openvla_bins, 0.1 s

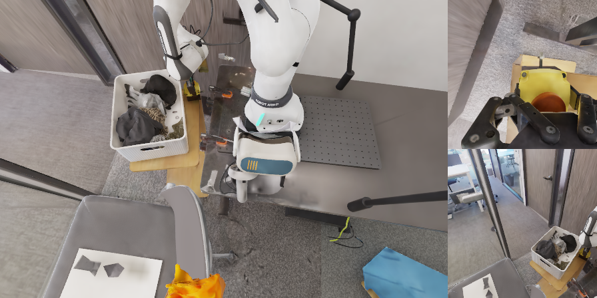R -154 -308 1066, 12 38 92, 17 90 -40, 69. Camera 935, 0 -40 -92

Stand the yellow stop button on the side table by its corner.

128 128 128 128 128 128 86
